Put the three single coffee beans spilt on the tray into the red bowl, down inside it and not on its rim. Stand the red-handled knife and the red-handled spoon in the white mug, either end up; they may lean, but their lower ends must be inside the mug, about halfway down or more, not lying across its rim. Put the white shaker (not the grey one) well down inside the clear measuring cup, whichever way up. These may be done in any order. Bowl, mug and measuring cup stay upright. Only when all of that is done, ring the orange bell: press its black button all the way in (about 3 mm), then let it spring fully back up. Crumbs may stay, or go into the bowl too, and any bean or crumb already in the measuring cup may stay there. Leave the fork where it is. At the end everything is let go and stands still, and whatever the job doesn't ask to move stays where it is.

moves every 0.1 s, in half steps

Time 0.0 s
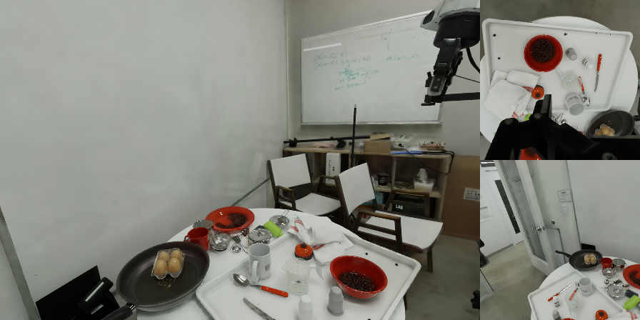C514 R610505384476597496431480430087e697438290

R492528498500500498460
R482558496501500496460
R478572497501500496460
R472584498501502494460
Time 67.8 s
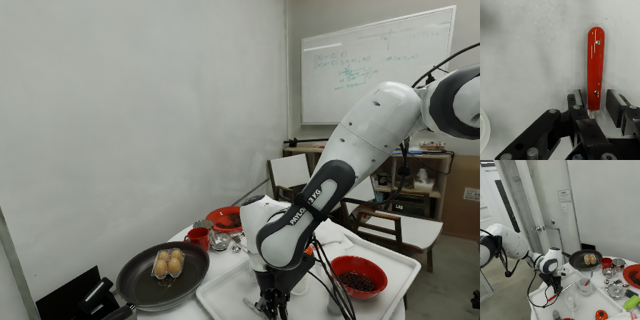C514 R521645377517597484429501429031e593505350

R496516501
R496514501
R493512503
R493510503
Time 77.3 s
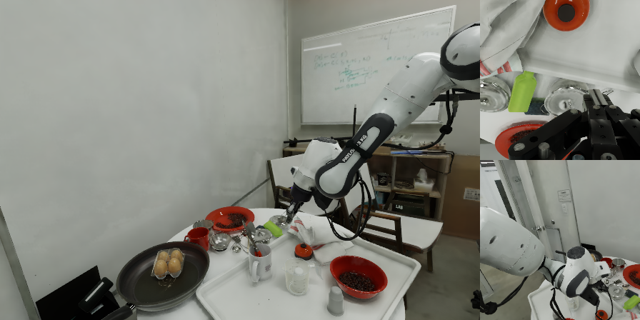C514 R542612452469593521441499419000e629486379

R521496490497498493500
R517498487497498493500
R516498485497498493500
R516500485497500493500
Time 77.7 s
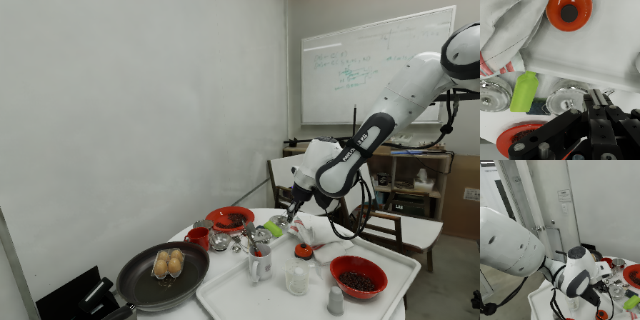C514 R543612453470593521441499419000e629485379

R514498485497500493500
R513498488
R510498494
R505498497
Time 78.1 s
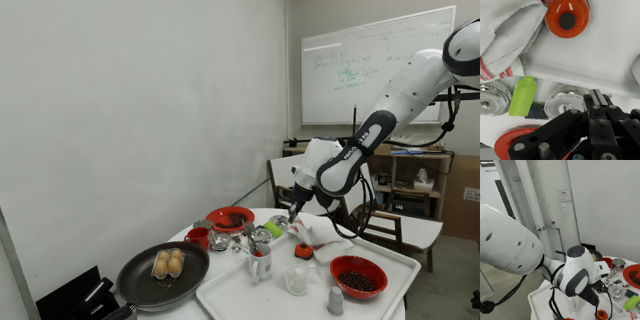C514 R544611451472594519442499418000e630484379

hold
R502502502
R501504504
R501502504
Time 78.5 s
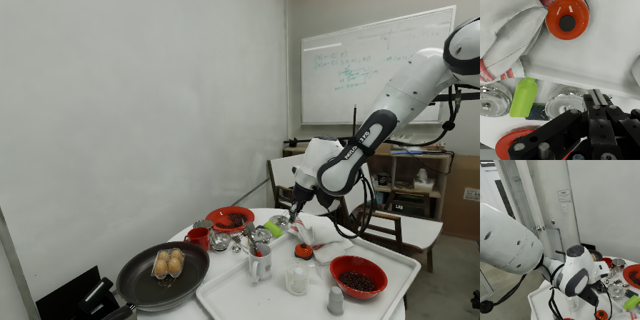C514 R545611451472594519442499419000e630483379

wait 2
R496500501
R496500501
R496500501
R496500501
R496500501
hold
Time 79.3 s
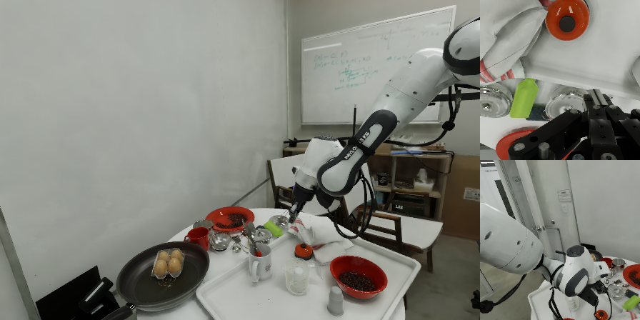C514 R544611451472594519441499419000e630483378

hold
R499500504
R499500504
hold
hold
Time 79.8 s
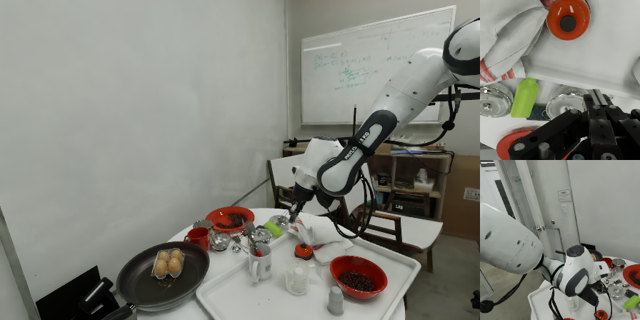C514 R545611451473594520441500419000e629484379

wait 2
R508522502
R516540501
R528566502498500500500
R534586501498498500500
R529582500
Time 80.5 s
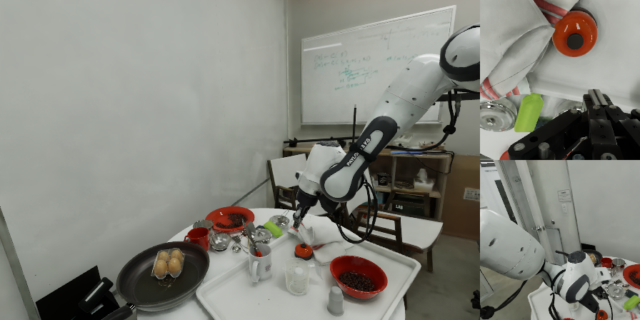C514 R550619451475595519440500420000e629486380

R526580504498496500500
R521572507
R516564510
R514556511
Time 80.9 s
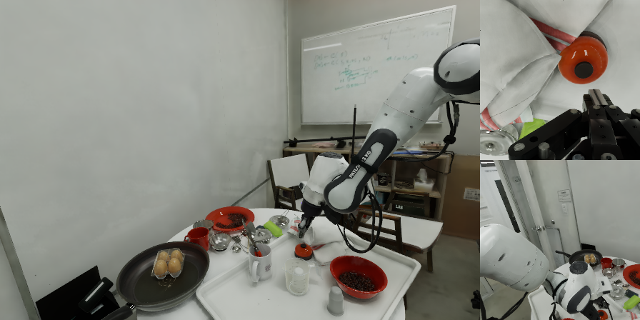C514 R554628450477596517440500420000e629492381

R510544510
R504530509
R500518508
R496510507
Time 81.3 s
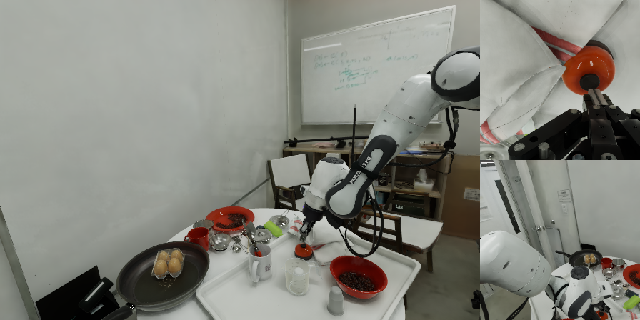C514 R555632451477596518440500420000e629495382

R496508507
R497512503
R498516502
R496518499
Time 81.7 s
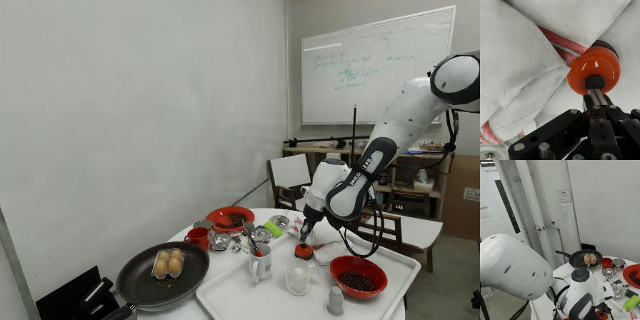C514 R556633452476595518442501419000e630497382

R495516497
R493516496
R493514496
R495514497
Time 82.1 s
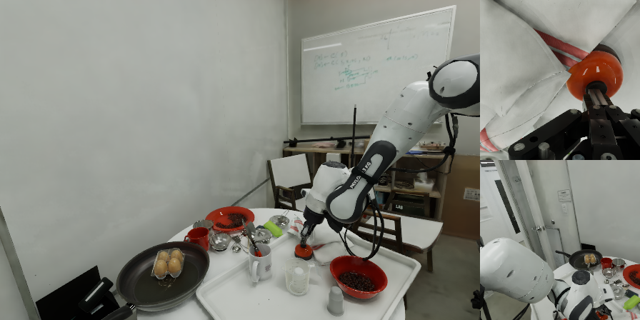C514 R556635452475595518442500419000e630499383

R495514495
R495516493
R497516493
R498516491
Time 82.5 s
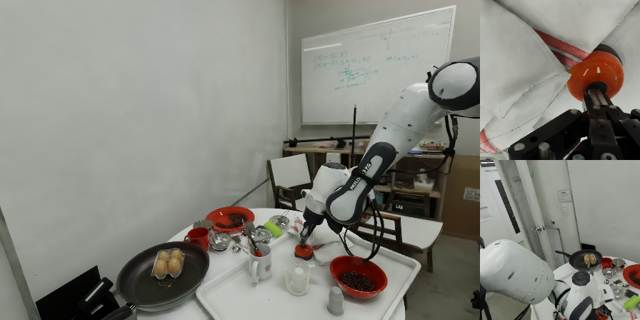C514 R555636452475595518442500419000e630500383

R498516491
R500516492
R500516492
R500516492
R500516492
R500516492
R500516492
R497468495496500499540
R492422500496500499540
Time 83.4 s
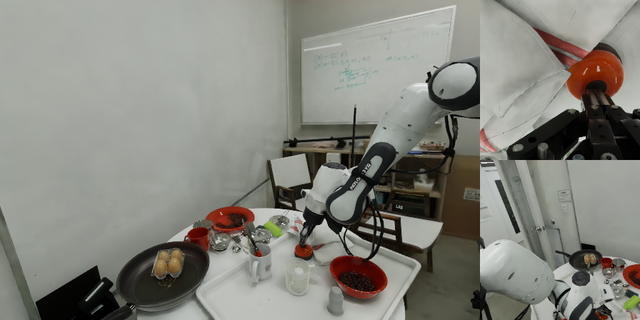C514 R555635452474595519442500419007e630499383

R490378500497500497540
R492342498497500495540
R505370487495500493540
R516410475493500492531
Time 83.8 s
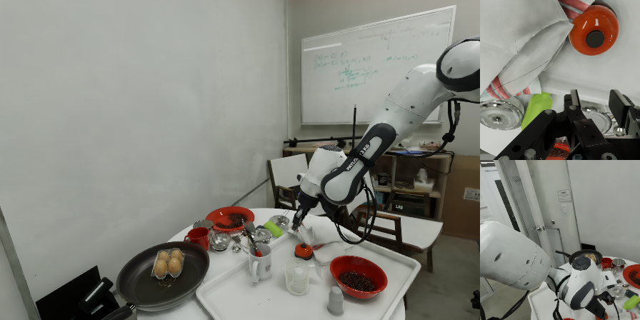C514 R550619456472594521442501418041e631490382

R523456468491502494523
R524484466491504494514
R521486470491504496506
R516476473491504496500
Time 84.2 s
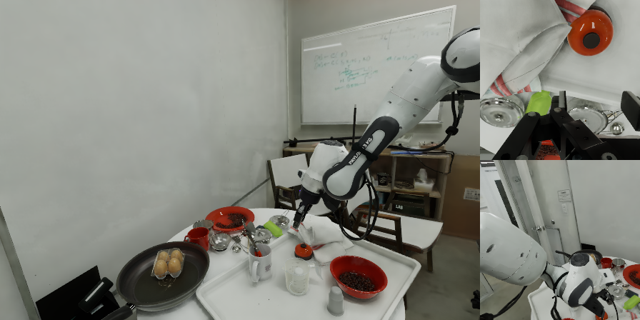C514 R552617455473594520443501418060e632486381

R513472480493504496500
R510472484495504497500
R509478486495504497500
R507484485495504497500
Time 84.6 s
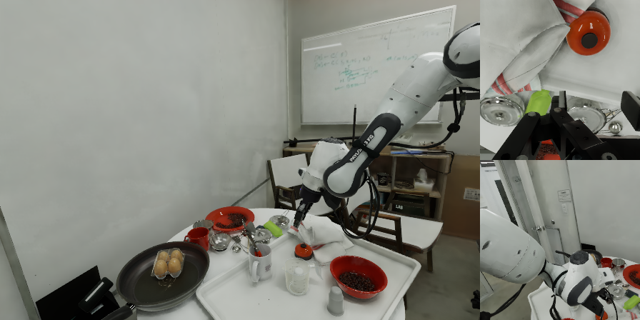C514 R552615454474594519443501418060e633485380

R507486485495504497500
R507486485495504497500
R506486489495502497500
R504488491
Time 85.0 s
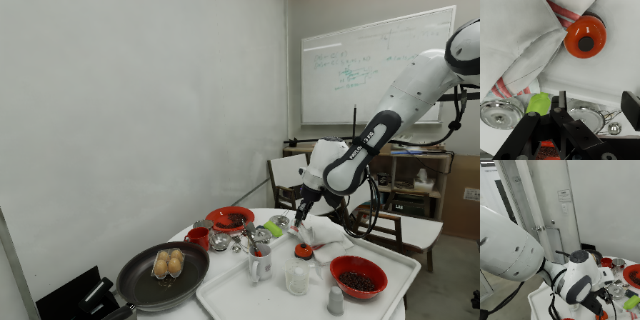C514 R553614453475595518442500419060e633483380

R501492494
hold
hold
R500506502
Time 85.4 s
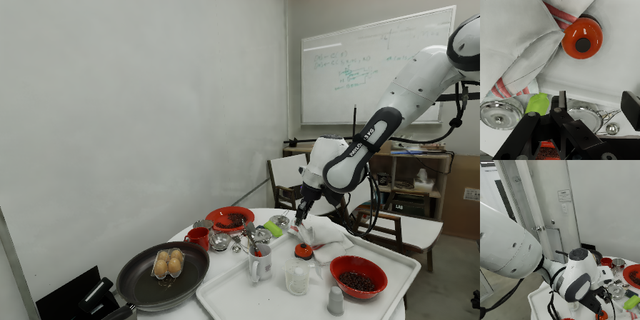C514 R553613452476596517442500419060e633482379

R499504504
R499504506
R499504506
R497504503
R497504503
R495504503
R495504503
R495504503
R495504503
R495502503
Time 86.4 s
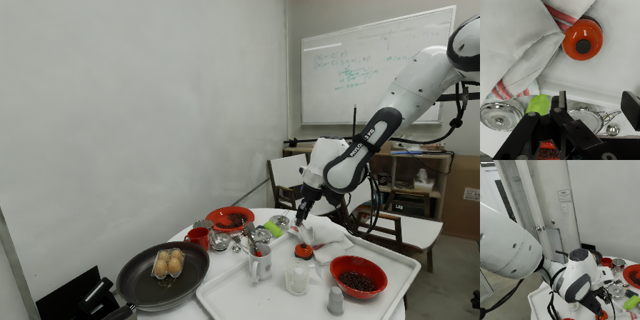C514 R553613452476596517441499419060e633482380

R497502505
R497500503
hold
hold
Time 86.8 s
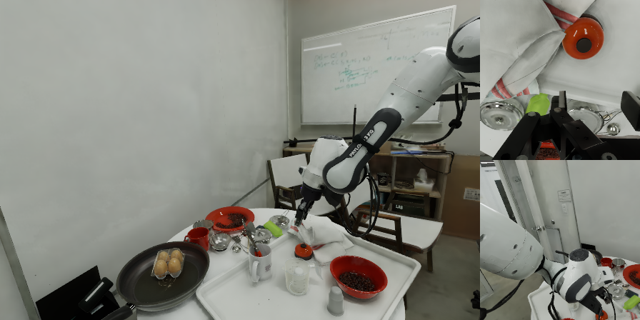C514 R553613452476595517442499419060e633482380

hold
hold
hold
hold
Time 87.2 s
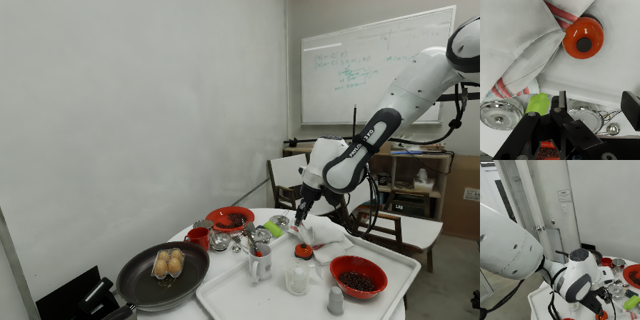C514 R553613452475595517442499419060e633482380

hold
hold
hold
hold
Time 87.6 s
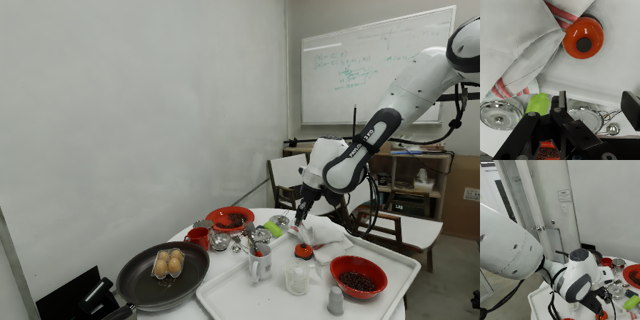C514 R553613452475595517442499419060e633482380

hold
hold
hold
hold
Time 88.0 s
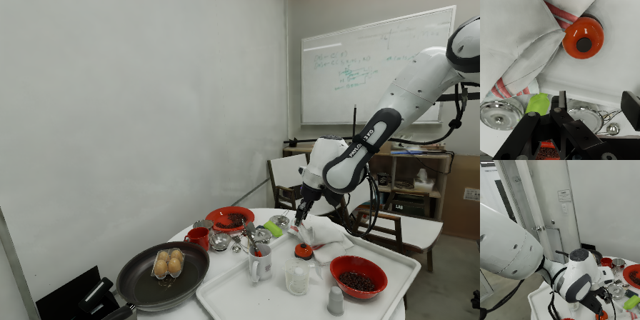C514 R553613452475595517442499419060e633482380

done
